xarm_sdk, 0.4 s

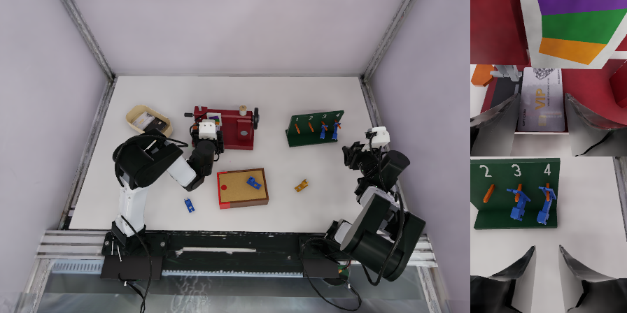R 305 -392 116, 96 13 -25, 14 -99 0, 24. L 395 90 48, 98 -5 -18, -5 -100 1, 53. Camera -147 -22 874, 48 2 -88, 2 -100 -1
right.set_servo_cartesian([304.9, -391.5, 115.7, 179.7, -75.2, 8.1])
right.set_gripper_position(247)
left.set_servo_cartesian([394.8, 90.3, 47.5, 176.1, -79.7, 1.3])
left.set_gripper_position(554)

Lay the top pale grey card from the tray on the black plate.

right.set_servo_cartesian([304.9, -391.3, 115.8, 179.9, -75.2, 8.0])
right.set_gripper_position(243)
left.set_servo_cartesian([392.6, 112.7, 48.6, 182.0, -80.1, -5.1])
left.set_gripper_position(522)
